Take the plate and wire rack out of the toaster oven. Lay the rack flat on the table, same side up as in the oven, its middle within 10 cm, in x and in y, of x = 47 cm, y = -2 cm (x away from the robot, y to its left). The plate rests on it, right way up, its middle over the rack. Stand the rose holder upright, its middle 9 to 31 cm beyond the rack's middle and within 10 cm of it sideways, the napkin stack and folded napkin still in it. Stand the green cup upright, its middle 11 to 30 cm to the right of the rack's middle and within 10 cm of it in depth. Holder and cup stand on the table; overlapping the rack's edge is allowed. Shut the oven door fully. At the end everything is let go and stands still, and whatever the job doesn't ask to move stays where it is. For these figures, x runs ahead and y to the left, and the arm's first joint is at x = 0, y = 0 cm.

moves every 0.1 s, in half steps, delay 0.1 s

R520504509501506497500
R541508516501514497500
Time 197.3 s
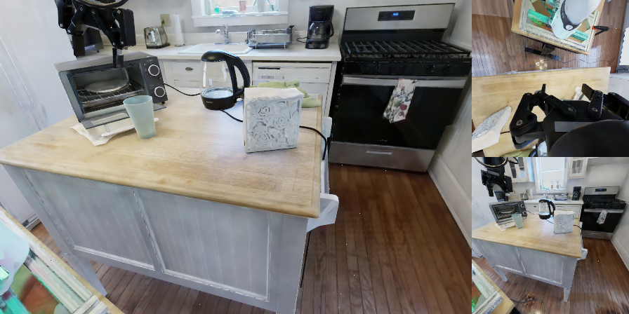C532 R431525377475597497408478533088e368440294

R567512526501522494500
R584516532500528496500
R594516535498532494500
R596516538498534494500
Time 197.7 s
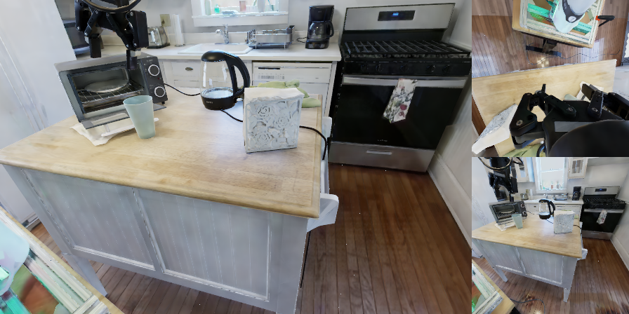C532 R440528380478598500412480543088e371438298

R597516540498534494500
R596516543500534496500
R595516544500534496500
R595516544500534496500
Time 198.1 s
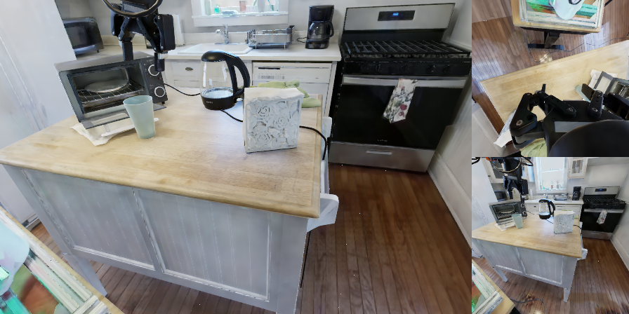C532 R453530385483598502418484556088e377436307

R596514543500534496500
R596514543500534496500
R596514543498534497500
R596516543497534495500
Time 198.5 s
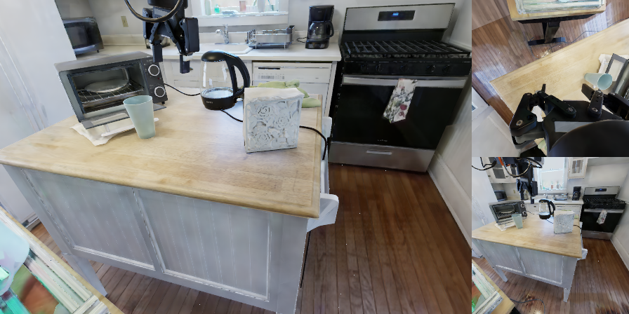C532 R466533390486599504427487568088e384435317

R597516545497534495500
R597518545498534494500
R599516544498534494500
R598516542497534495500
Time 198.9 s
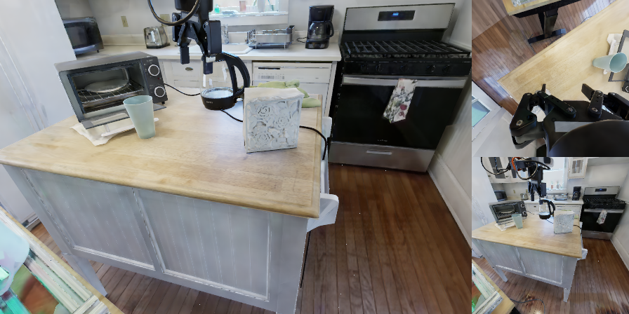C532 R479535396491599504438491578088e391437326

R600516541497536495500
R601516542497536495500
R601518542497534495500
R601518542497534495500
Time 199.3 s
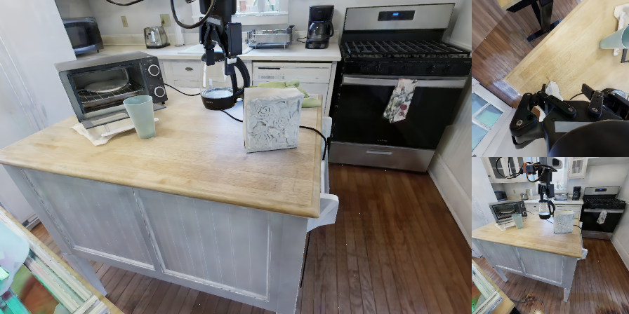C532 R492538400494600503451494587088e398440336

R602518544497534495500
R602518544497534495500
R595516541498532497500
R586514538498530497500
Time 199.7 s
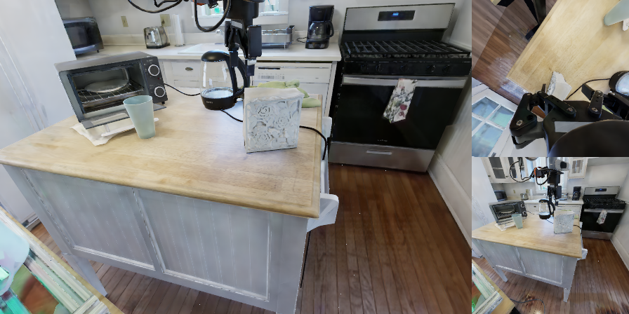C532 R505540406498600502465497594088e406445345

R573512532497526499500
R549506521498518501500
R537504517497514502500
R530500514497514502500
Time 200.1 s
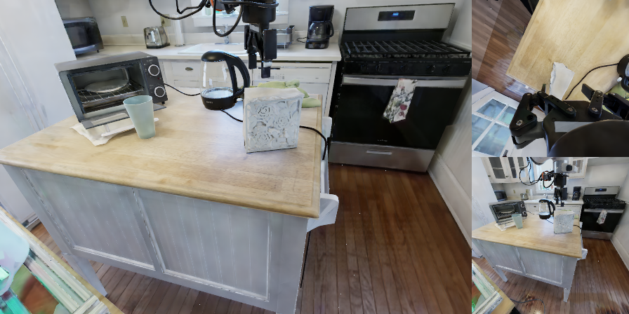C532 R514543409500600501474499596088e412450351

R527498513499514503500
R525500513499512503500
R523500509499512503500
R520502509499512503500
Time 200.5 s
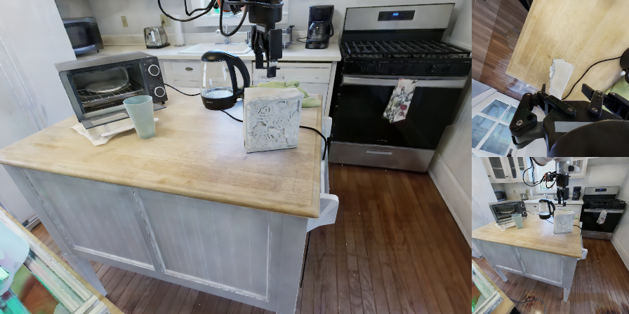C532 R518543411501600501478500598088e414452353

R519500507499512503500
R517500508498510504500
R510500505498508504500
R508498505500506504500
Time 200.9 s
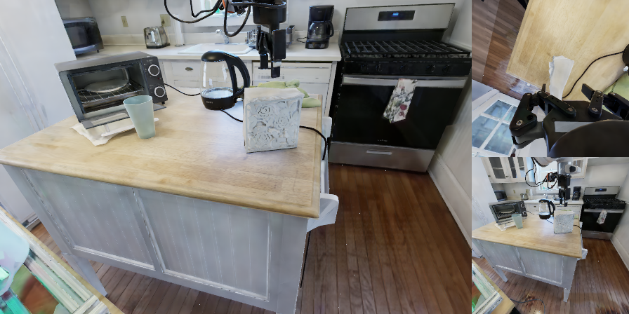C532 R520543412502600500481501598088e416454355

R504498502500506504500
R500498500500504504500
R499496498500504504500
R497496499500504504500
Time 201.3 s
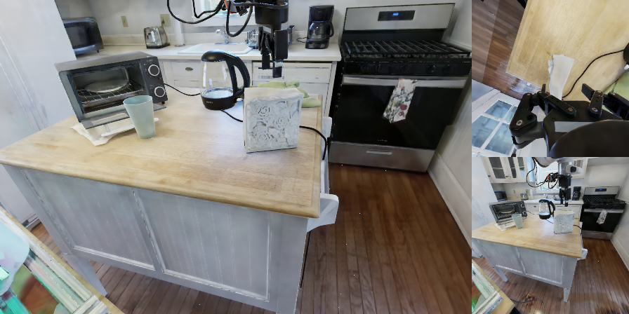C532 R521544412501600500482501598088e417455355

hold
hold
hold
hold
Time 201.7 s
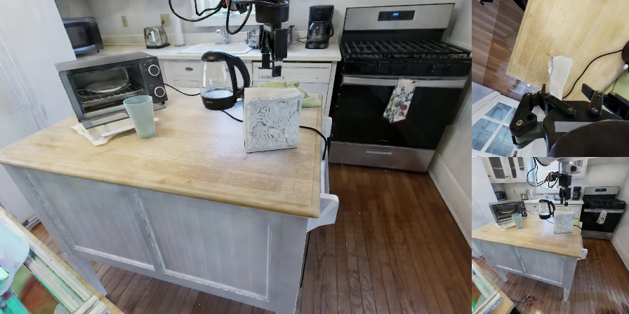C532 R521543412500600500483500599088e417456356

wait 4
R501516494500502500500
R505532490500504500500
R507556488
R507572488500506500500
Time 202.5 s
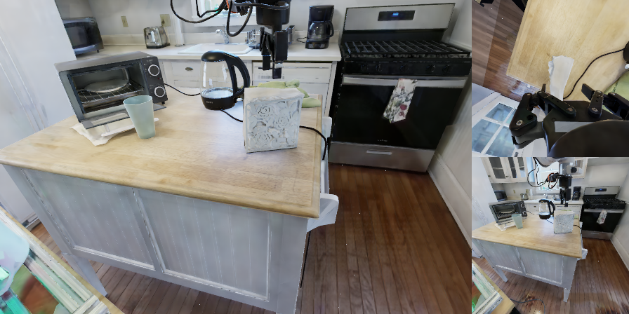C532 R521546411499600499485501599088e418457356

R507578493
R505572497
R503560501
R501538502
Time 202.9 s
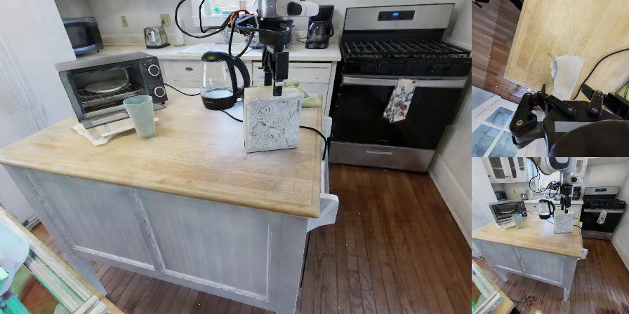C532 R522557410498600498487502599088e420459358

R499530503504498495500
R498524504504498495500
R498524504504498495500
R496526505504498495500
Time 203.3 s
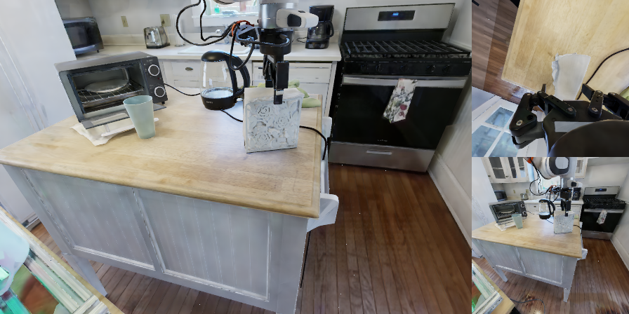C532 R522560410498600498487502599088e421460359

R496526505
R494526506
R494526506
R495520508
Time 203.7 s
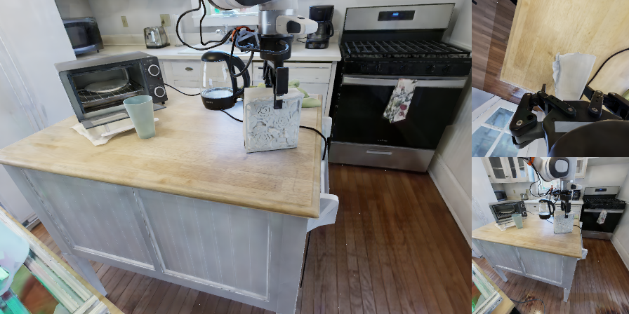C532 R522563410498600498488502599088e421461359

R495514508
R495508508
R495506508
R495504508
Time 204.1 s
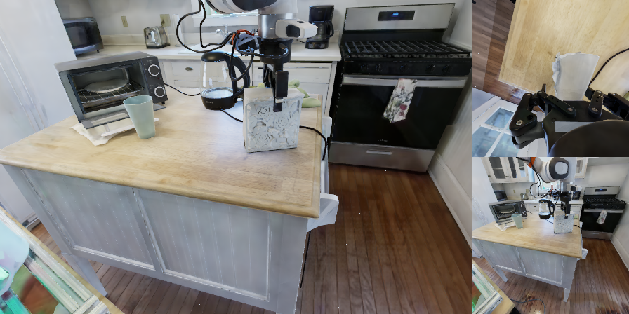C532 R523565410499600498488501599088e421461360

R493504504
R493500500
R493496497
R493492497
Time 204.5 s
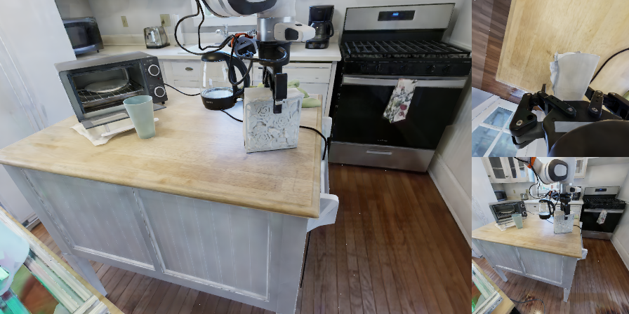C532 R522566411500600499487501599088e421461360

R496492498
R496494498
hold
hold
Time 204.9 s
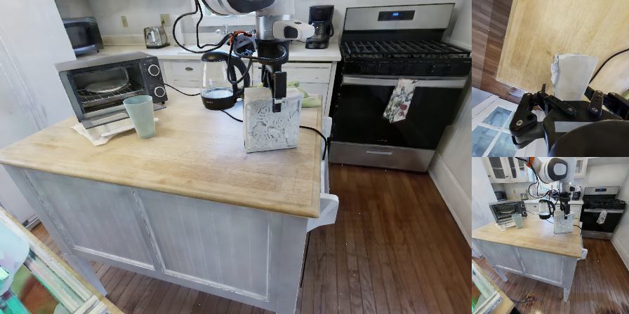C532 R522565410500600500487500599088e421460359

hold
hold
hold
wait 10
R503500501500500500460
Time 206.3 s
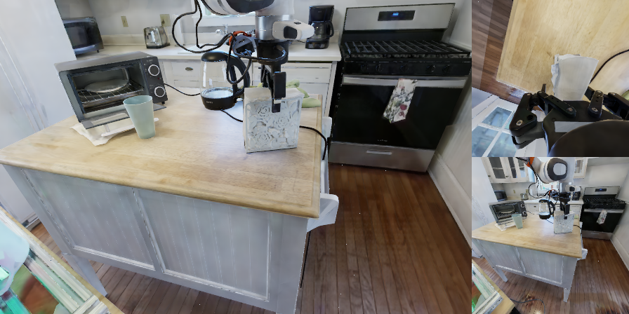C532 R521565410500600500486500599088e420460359

R503500501500500500460
R503502501500500500460
R503500501500500500460
R503500501500500500460
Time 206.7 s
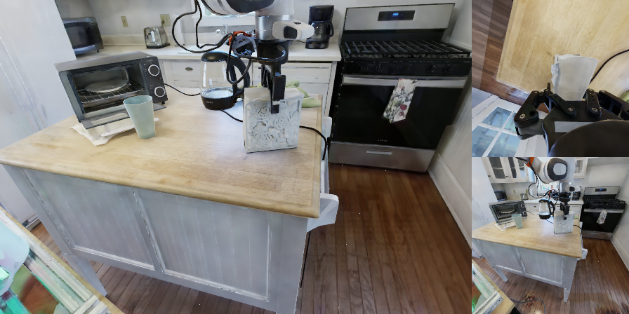C532 R521565410500600500486500599058e420460359

R503500501500500500460
R503502501498500501460
R501506497498500501461
R499506498498500501462
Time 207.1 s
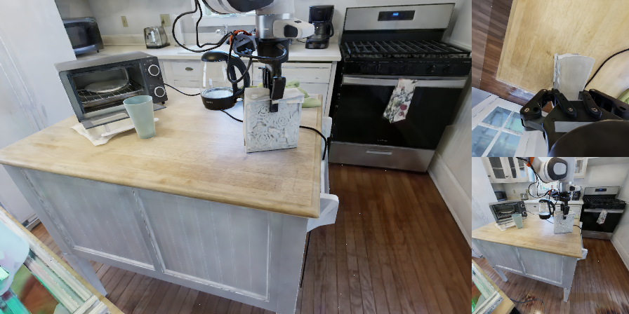C532 R522564411500600500486500599038e420460359

R499506498498500501462
R499506498498500501462
R499506498
R499506498
R499506498
R499506498
R499506498
R499506498
R499506498
R499506498
R499506498
R499506498
R499506498
R499506498
R499482498
R497460499
R479450516498512501490
R462442534498522501490
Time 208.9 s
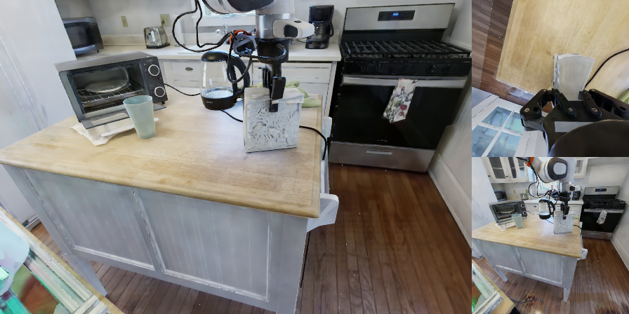C532 R521564411500600500487500599038e420460359

R442444551500532500490
R427448561500538500490
R418452562500542500490
R414456555498544501490
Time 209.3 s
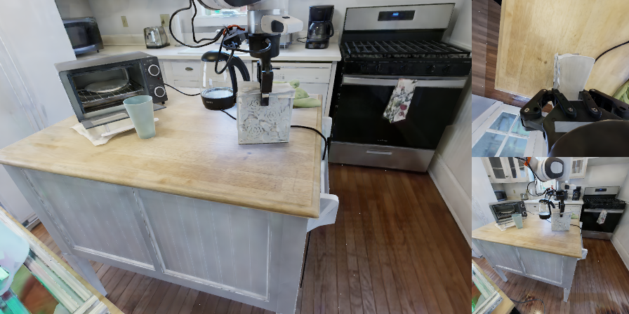C532 R514562421500600500502500600038e417459361

R413458549498544501490
R415460545499544498490
R415460542499546498490
R415458542499546498490
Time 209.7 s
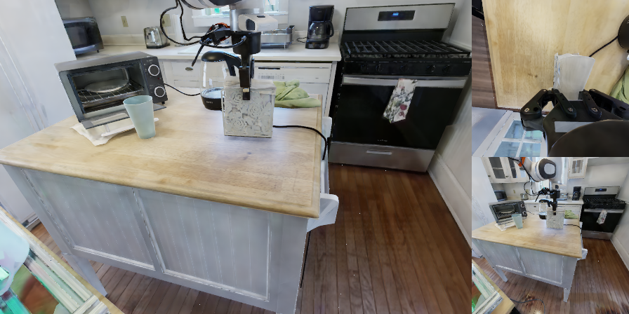C532 R503562432499600499523501597038e412458364

R418458543501546497490
R419460544501544497490
R422460545502544499490
R422462545502544499490
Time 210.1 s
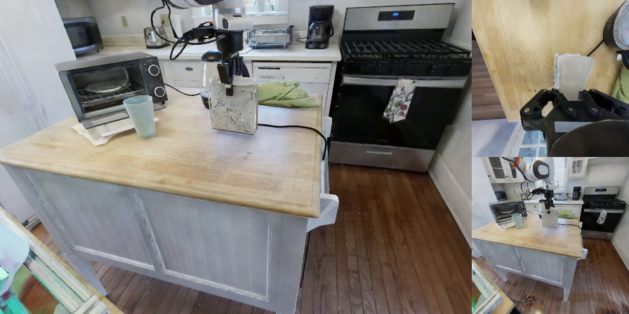C532 R492561441499600499542501591038e407457366

R423462547502546499490
R423462547502546499490
R421460548502546499490
R422460550502546499490
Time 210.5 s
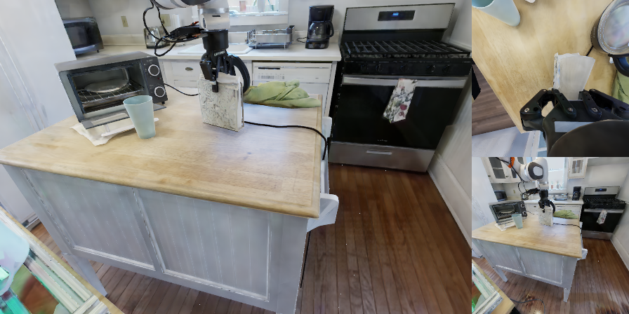C532 R481561450499600499560501580038e403457369

R426462547502544499490
R434464542502540499490
R448466533503534501490
R466480522503524501490
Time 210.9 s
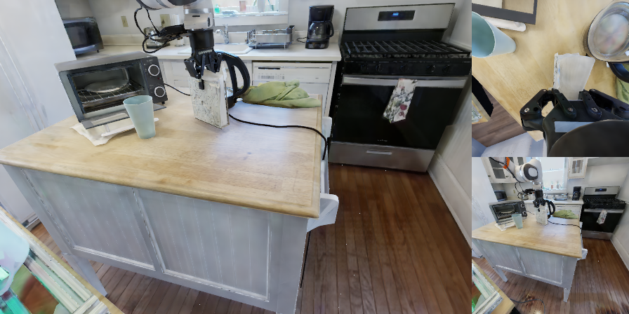C532 R471561458500600498574501568038e399457370

R481490512503518501490
R490498506504514500490
R494498506504512500490
R494498506504510500490
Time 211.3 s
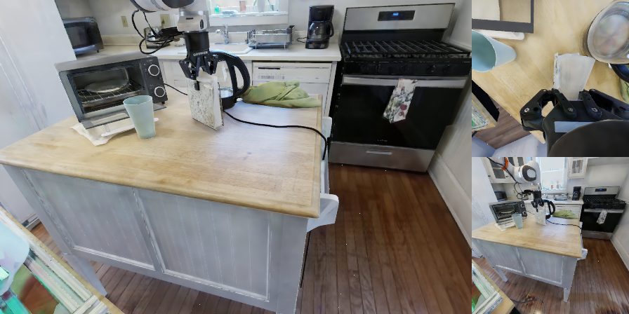C532 R469563459500600497577502564038e398458371

R493496507506508501490
R493496507507508500490
R493502507507506500490
R493506507504506500490
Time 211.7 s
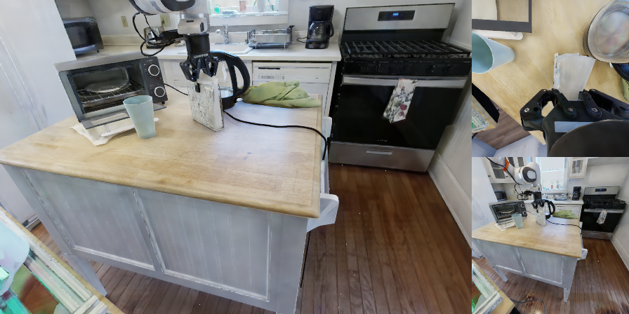C532 R469564459500600498577501563038e398458372

R492506505504506500490
R490506504504506500490
R490506504504506500490
R490504504503506501490
R490504504503506501490
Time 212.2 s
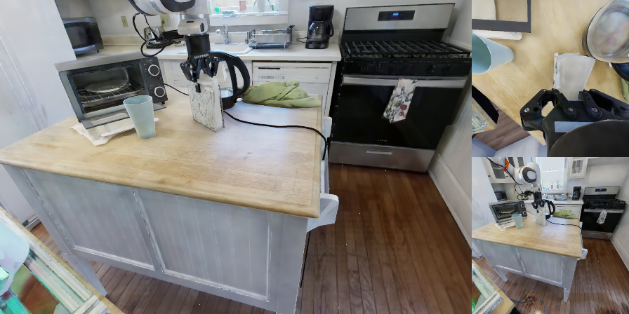C532 R469564459500600498578501563038e398458372

R490504504503506501490
R490504504503506501490
R490504504
R492504503
R492504503
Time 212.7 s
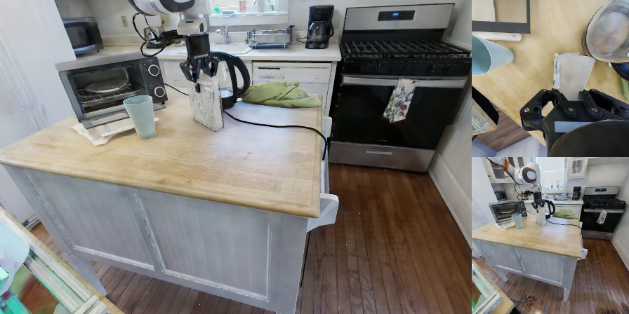C532 R469564460500600498578501562038e398458372

R492504503503502501530
R492504503503502501530
R492504503503502501530
R491502501501502502523
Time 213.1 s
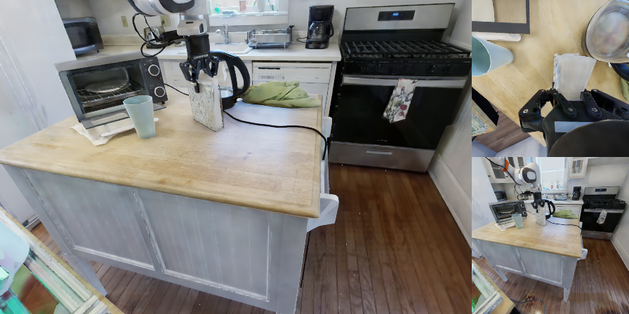C532 R469565460500600499578500562053e397458372

R494496499501502502514
R499490498501502502506
R502490496
R502490496
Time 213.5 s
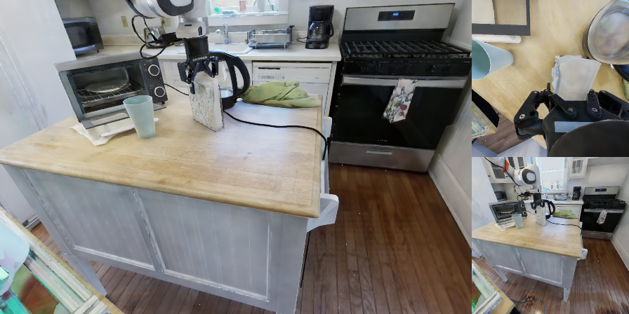C532 R468566460500600499579500561068e397458372

R499490498
R497492499
R496494500
R496496498
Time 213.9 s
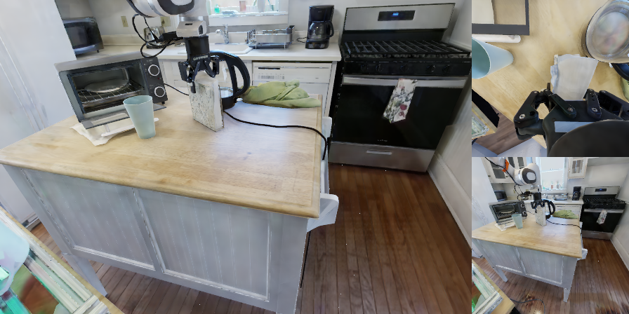C532 R469565460500600500579500561068e397458372

R496498498
R498478497
R498456497
R502418496
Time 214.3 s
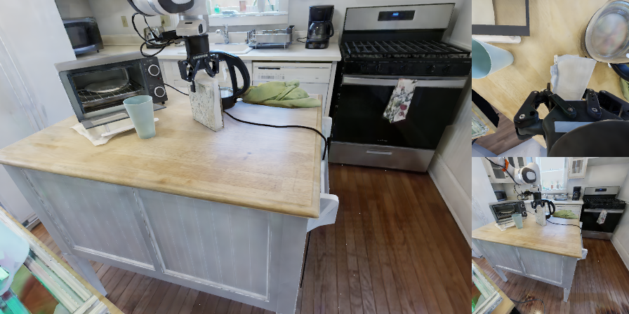C532 R468563460500600500579500561068e397457371

R507388496
R493394493497492499500
R476412489494484499500
R450456485492470498500
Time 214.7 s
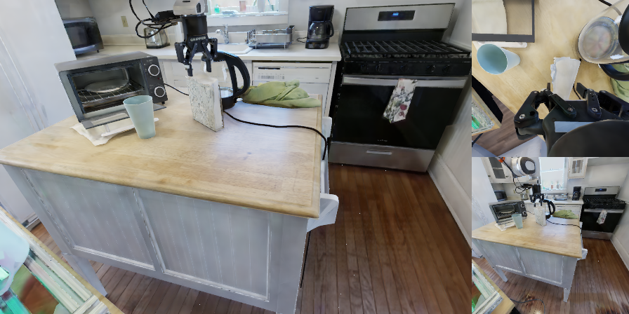C532 R467548461497600502578501562068e396453367

R433492484492460498500
R422518481490454499500
R415528478490452499500
R417526477493452500500
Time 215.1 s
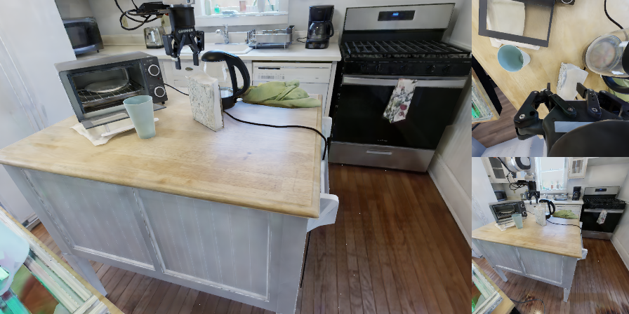C532 R455547460496600498565504576068e392450364

R418522479494452499500
R421518480494450499500
R422518481496450498500
R422518481496450498500
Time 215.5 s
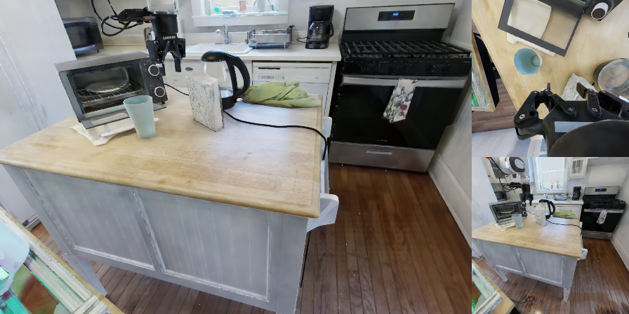C532 R440550458494600493547509588068e389448362

R423520483498450497500
R430520483498454497500
R441518486498458497500
R455514489498464494500
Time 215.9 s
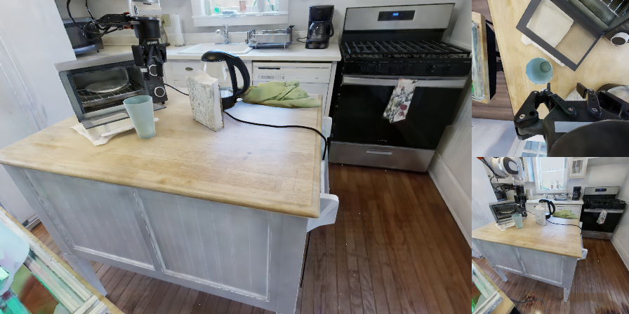C532 R427553456494599490527512596068e386446359

R477508491501474494500
R484506494501478494500
R490506495501478494500
R490506495501480494500
